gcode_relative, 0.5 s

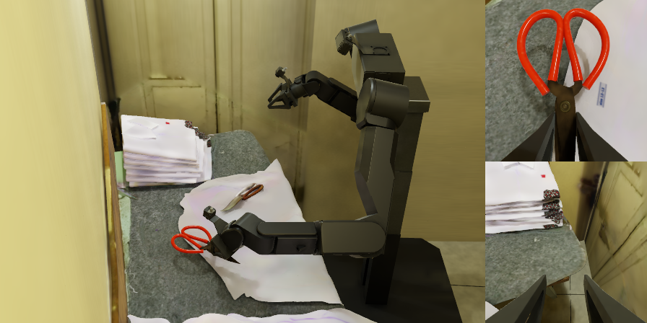R 411 -250 157, 85 -2 -53, -2 -100 0, 40. L 554 405 63, 48 -34 -81, -57 -82 1, 22. Base. Camera 427 1639 1251, 4 -81 -58, -100 -4 0

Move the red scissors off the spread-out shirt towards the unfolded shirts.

T1 G91 G1 X0.0 Y0.0 Z0.0 A0.0 B0.0 C0.0 S40.2
T2 G91 G1 X52.6 Y57.1 Z-43.6 A0.7 B0.4 C3.7 S0.0
